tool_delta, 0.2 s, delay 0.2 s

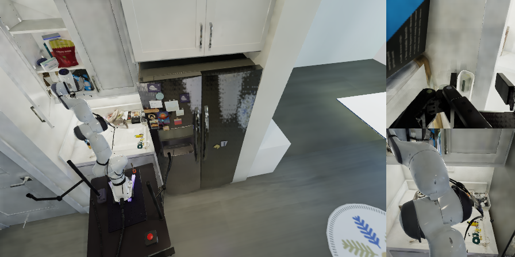R -1068 968 1339, -34 87 35, 19 43 -88, 51. Camera 1503, 0 72 69, 100 0 0

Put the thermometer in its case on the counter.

R499506487502500499450
